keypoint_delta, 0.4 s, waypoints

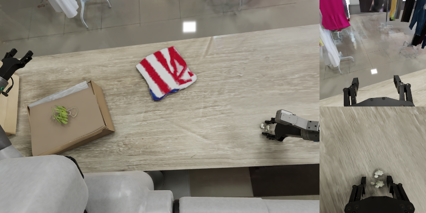R 336 849 123, -56 80 21, 35 0 94, 44. L -644 639 419, 22 27 94, 98 -5 -22, 72. Camera 865, -12 96 26, 99 12 0

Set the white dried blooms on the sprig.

R500501499511498532489498472 L500501500
